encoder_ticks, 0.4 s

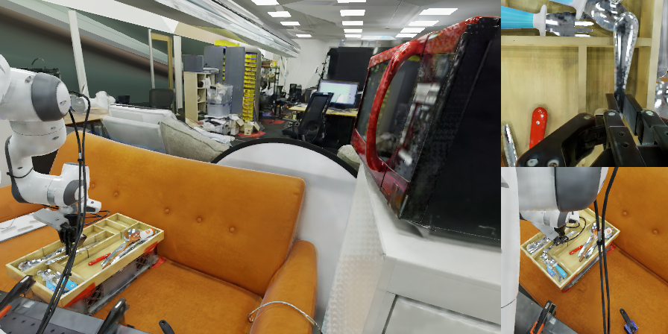R joints 28 65 6 -95 10 150 31, 471 341 160, -22 6 -97, 19 98 2, 12. Camera -134 -465 838, 92 19 -35, 22 -97 6
2363,2786,2115,972,2161,3758,2402,12

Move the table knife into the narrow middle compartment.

2367,2788,2110,980,2161,3755,2409,25
